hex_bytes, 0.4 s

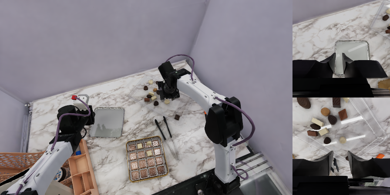R 120 678 412, -4 94 33, 99 -1 14, 51. L -300 660 308, 1 53 85, 100 0 -1, 26. Camera 756, 0 85 52, 100 1 0

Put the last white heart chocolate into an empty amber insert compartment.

8588428748008008006BE800800800800800800B21
